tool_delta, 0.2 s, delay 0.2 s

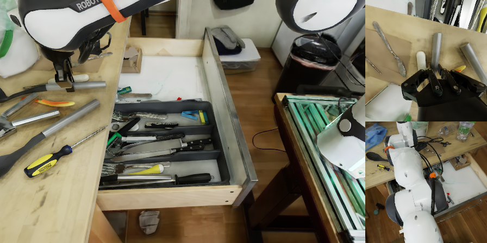R -298 424 487, -11 99 10, 27 13 -96, 20. Camera 666, 5 76 65, 100 -6 0

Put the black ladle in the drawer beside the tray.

R498497485501500501480
